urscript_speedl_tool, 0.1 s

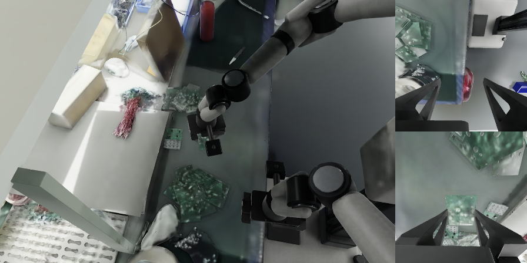R 27 762 429, 1 100 -1, -98 1 -20, 54. L 170 682 160, 3 100 -2, 99 -3 -14, 89. Camera 821, 0 86 51, 100 0 0

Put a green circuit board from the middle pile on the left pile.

speedl(in_tool([0.081, -0.024, 0.010, 0.02, -0.02, -0.67]), a=5) # right
rq_move(143) # right
speedl(in_tool([0.000, 0.000, 0.000, 0.00, 0.00, 0.00]), a=5) # left
rq_move(3) # left
